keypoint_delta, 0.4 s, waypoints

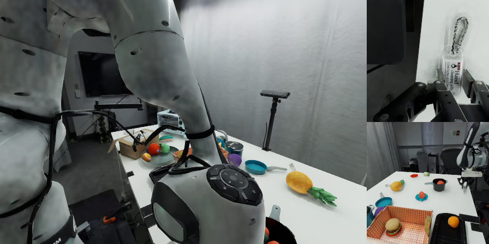R 60 469 169, -1 100 0, 79 1 61, 30. Camera 486, -1 26 97, 100 3 0

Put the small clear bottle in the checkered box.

R499443514525500517479500480
